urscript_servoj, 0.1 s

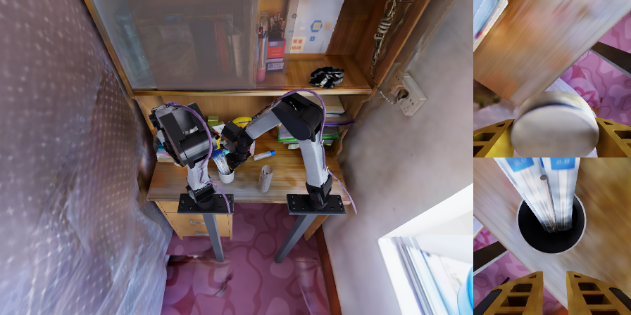R joints 53 116 61 -21 -7 10, 212 107 140, 4 27 -96, 70 -70 -16, 14. L joints 34 79 47 -59 -1 80, 169 327 241, -2 0 -100, -72 -69 1, 57. Camera -364 90 965, 60 0 -80, 1 -100 0
servoj([0.9254, 2.0316, 1.0653, -0.3688, -0.1288, 0.1685]) # right
rq_move(216) # right
servoj([0.5991, 1.3783, 0.8195, -1.0270, -0.0094, 1.4028]) # left
rq_move(100) # left

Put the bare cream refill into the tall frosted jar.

servoj([0.9504, 2.0663, 1.1154, -0.2690, -0.0574, 0.1282]) # right
rq_move(218) # right
rq_move(120) # left
